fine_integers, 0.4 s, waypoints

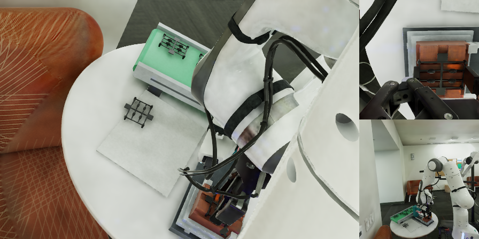R 292 -282 67, 0 0 -100, 77 -64 0, 62. Camera 0 197 702, 52 -50 -69, -30 -86 40
29218,-28180,6709,-28422,-13292,4,6208

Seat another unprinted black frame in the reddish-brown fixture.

29198,-28477,6514,-28487,-13192,11,2144
